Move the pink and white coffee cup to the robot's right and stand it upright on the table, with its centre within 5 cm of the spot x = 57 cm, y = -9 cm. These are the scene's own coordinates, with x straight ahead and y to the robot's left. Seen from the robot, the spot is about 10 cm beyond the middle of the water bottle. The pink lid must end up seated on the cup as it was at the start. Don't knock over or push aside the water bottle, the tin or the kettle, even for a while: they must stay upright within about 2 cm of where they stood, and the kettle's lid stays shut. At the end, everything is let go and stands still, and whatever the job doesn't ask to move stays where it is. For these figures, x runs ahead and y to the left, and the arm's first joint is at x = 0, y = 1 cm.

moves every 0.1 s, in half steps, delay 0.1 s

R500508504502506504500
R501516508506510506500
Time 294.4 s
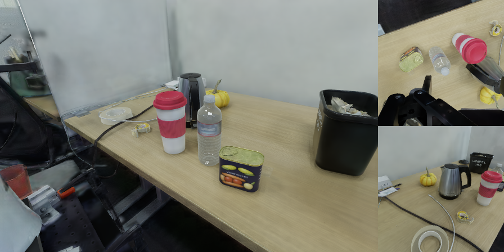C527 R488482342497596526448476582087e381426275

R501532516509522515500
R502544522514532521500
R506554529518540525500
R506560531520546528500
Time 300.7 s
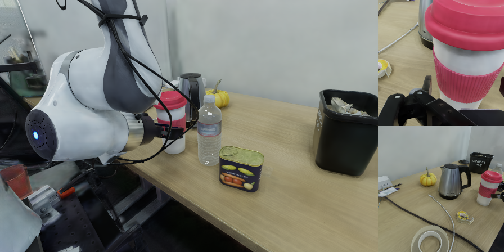C527 R482568382539542582591500458087e434423330

R513520517
R511516515
R511512513
R511512515
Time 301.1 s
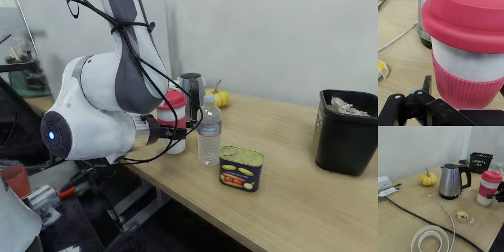C527 R484570385538542582591500458087e436425335

R509510513
R507508509
R504506504
R502504500
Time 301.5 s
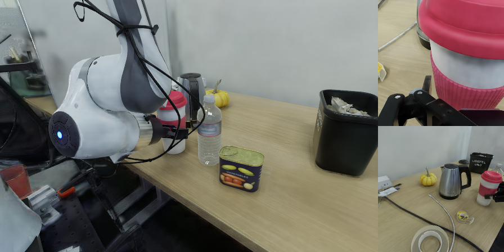C527 R484572387538543582591500458087e436426336

hold
hold
hold
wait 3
R502500498500500500460
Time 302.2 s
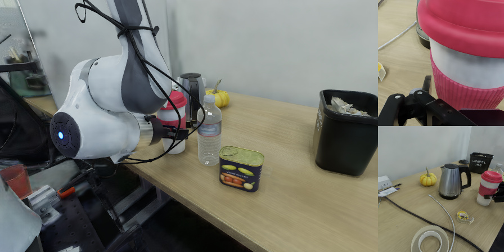C527 R484572387538543582591500458087e436426337

R502500498500500500460
R502500498500500500460
R502500498500500500460
R502500498500500500460
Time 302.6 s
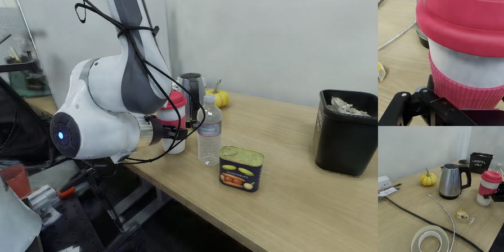C527 R485572387538543582591500458078e436427337

R502500498500500500460
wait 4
R502482498
R500464498
R500446500
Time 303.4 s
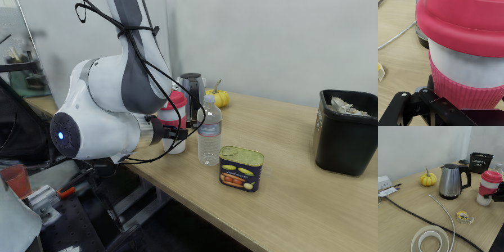C527 R485572386539543582590500457078e436426336

R496430504
R492432505
R487440507
R484454503
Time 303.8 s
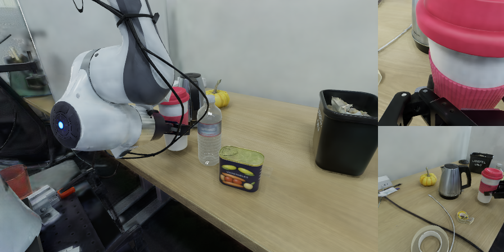C527 R487567387540543581590499456078e434423332

R480466500
R482474501
R482476501
R488474503
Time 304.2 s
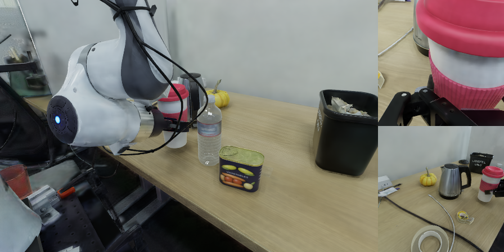C527 R486566386539544581590500457078e432422329

R494474506
R498478506
R500486506
R500494504
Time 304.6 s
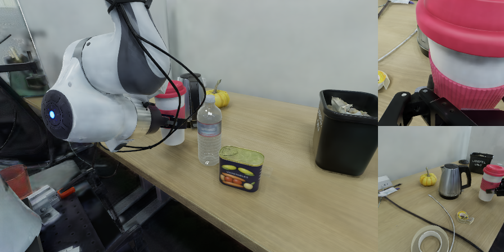C527 R485563387538543582591500458078e431420325

hold
R502506500
R502506500
R504506500
R504506500
R504506500
R502506500
R502506500
R502506500
R502490500
R504472500
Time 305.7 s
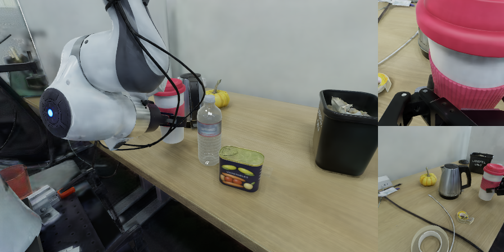C527 R484563387538543582591500458078e429420323

R504434502
R504392504
R506350506506498498490
R506320504508496499490
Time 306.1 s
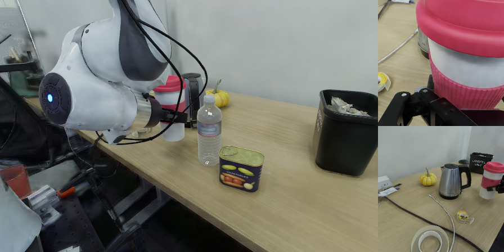C527 R485556387537546581591499459078e425418314

R504352502510498497490
R516350497510488497490
R524354496508476499490
R549364492506464500490
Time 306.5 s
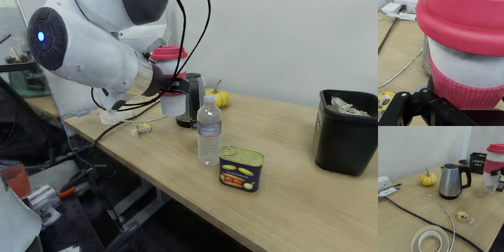C527 R487537387530545584594500466078e414416293

R571368495506460498490
R584394499506458498490
R588420503506454500490
R563454509504464504490
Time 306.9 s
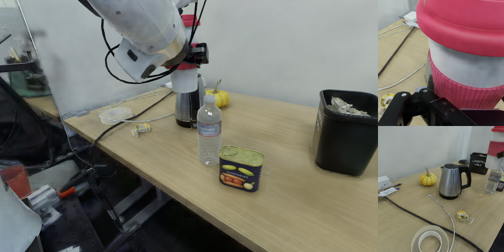C527 R498519386512542590599498488078e413417285

R569482509500462506490
R575500514498458506490
R563506515498466506490
R577516514494462504490
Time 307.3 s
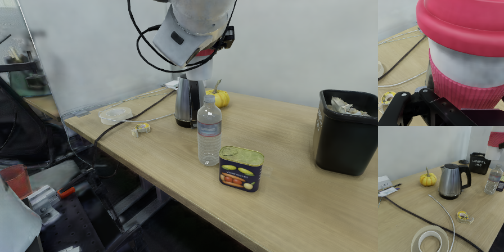C527 R507515384496540591600498505078e420417294

R581522516494456504490
R567520517496462502490
R577538514494460500490
R577550510494456500490
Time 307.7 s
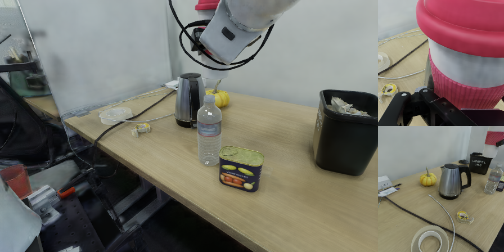C527 R517516386481542589598499521078e433419313

R572548508498460502490
R572566504498462502490
R564582507500464502490
R561590511504464502490
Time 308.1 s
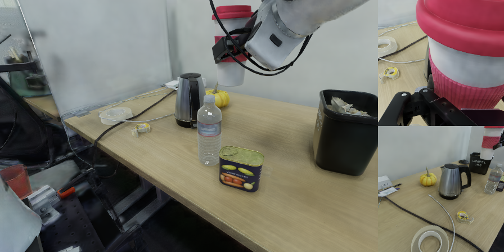C527 R527525385465546582592500539078e448431332

R545568512506472504490
R533572513508480505490
R523576512510486505490
R517580513512490505490
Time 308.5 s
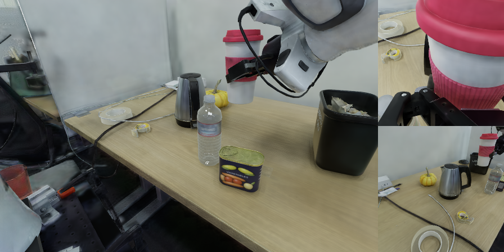C527 R531536385458548577588501547078e458441339

R511558513514492505490
R507564511514494505490
R505568510514496505490
R503578510514498505490
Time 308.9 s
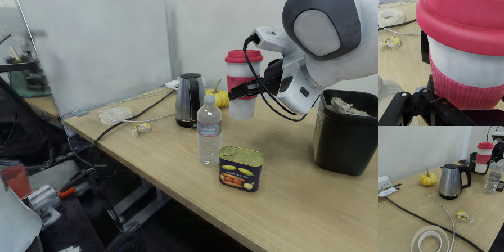C527 R532547385456548576587502550078e464448341

R503560510514498505490
R505564510514500503490
R507562513514500503490
R507562513512500503490
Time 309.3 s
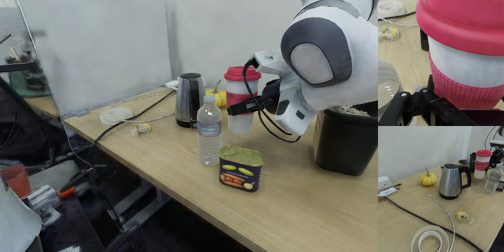C527 R532558385455547576586502551078e468454343

R507552511512500503490
R507546511512502501490
R509538513512502501490
R509532513512504501490
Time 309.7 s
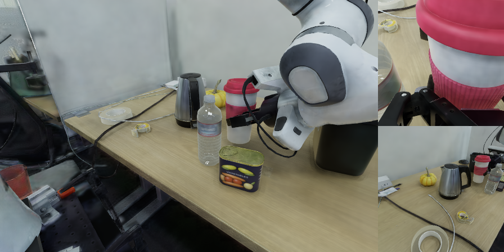C527 R532565385454546575586502551078e470459344

R509528513512504501490
R507524511512504501490
R507524511512502501490
R507522511512502501490
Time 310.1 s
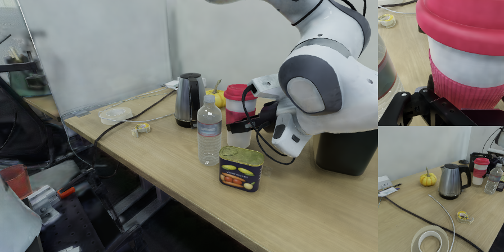C527 R532569385454546576586502551078e472462344

R507522511512504501490
R507518513510504503490
R507514513510504503490
R507508513512504503490
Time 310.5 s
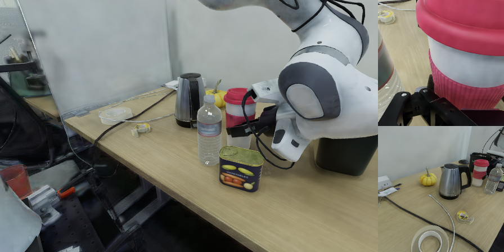C527 R532572385453547575586502552078e473463345

R507504513512504501490
R505504510512504503490
R505504510512504503490
R505504510512504503490
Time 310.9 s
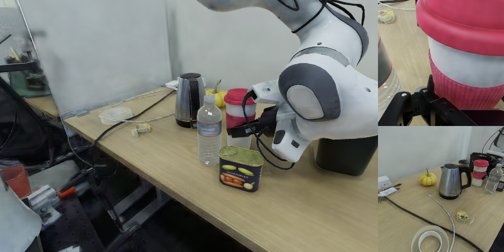C527 R532572385454546576586502551078e473464344

R503504508510502501490
R500502502506502500490
hold
R496502502
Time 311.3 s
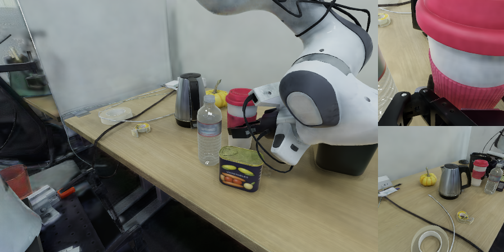C527 R533572386455543579587500550078e474464343

R496502502
R496502502
R496502502
R496502500
R496502500
R496502500
R496502500
R496502500500498500514
R496502500500498500509
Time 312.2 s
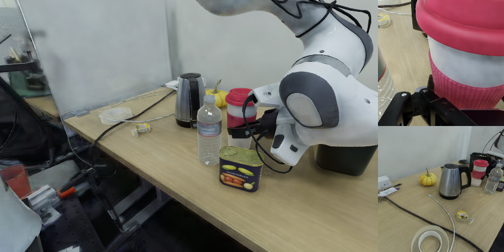C527 R533572386455542579587500550078e474465343

R498502500498498500509
hold
hold
R502498496
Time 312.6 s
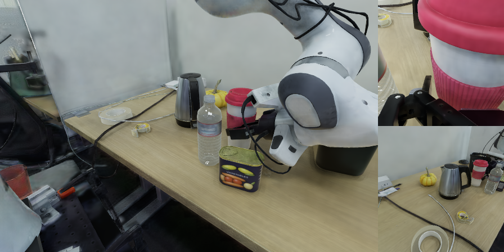C527 R532572387454542578586500551087e474465343

R502498496
R502498496
R502500496
hold
hold
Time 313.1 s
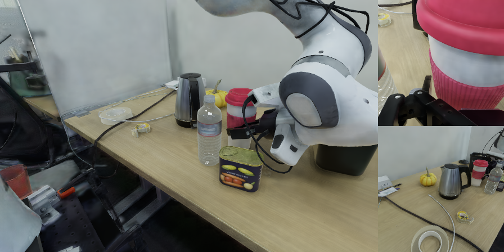C527 R533572386455542578586499550087e474465343

R505496488
R510490479
R521478460
R528468444
R538452429
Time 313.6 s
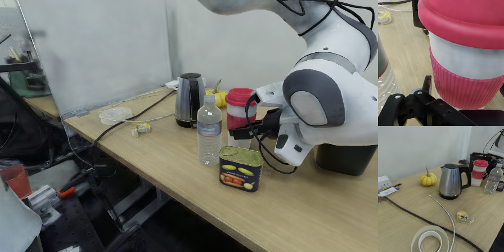C527 R535571383455544578586499550087e475465342

R542440419
R538428429
R530420444502502506500
R516426469
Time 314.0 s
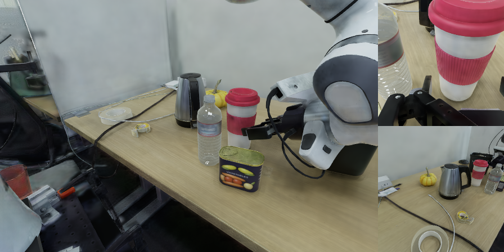C527 R542563371455544578586499550087e477464337

R507432489
R498450498
R494466502
R492478499
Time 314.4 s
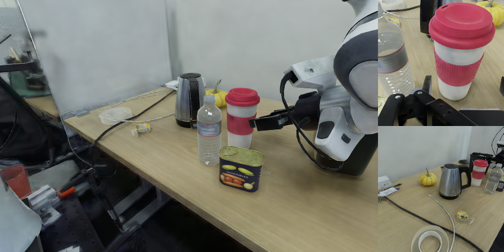C527 R544556370455543578586499550087e477461335

R492484499
R492486499
R494486500
R496486502
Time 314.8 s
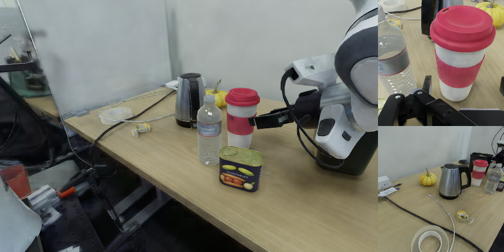C527 R543556369454543578586501551087e477461334

R498490502
R498494500
hold
hold
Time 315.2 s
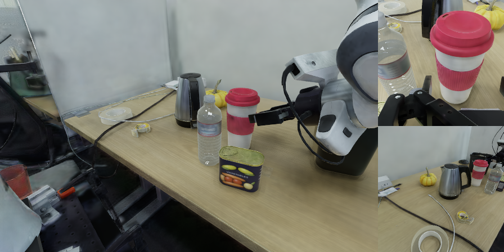C527 R543554369454542578586501550087e477460334

hold
hold
hold
hold
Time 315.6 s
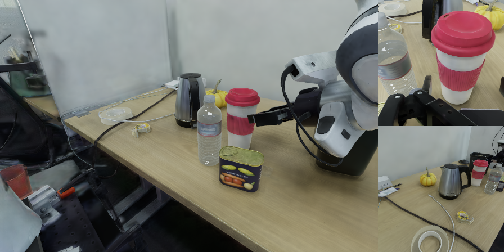C527 R542554369454542578587501550087e477460334

hold
hold
hold
hold
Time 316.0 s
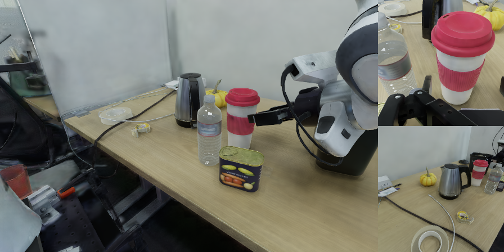C527 R542554369454542578587501550087e477460334

hold
hold
hold
hold
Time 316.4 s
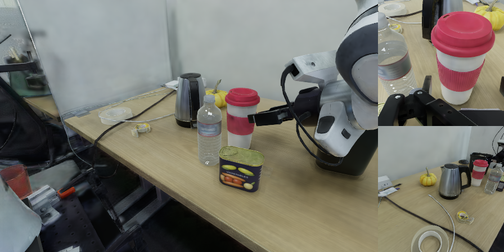C527 R542554369454542578587501550087e477460334

hold
hold
hold
hold
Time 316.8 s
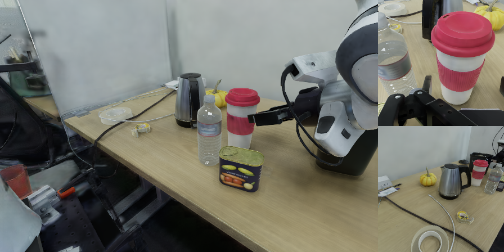C527 R542554369454542578587501550087e477460334

done
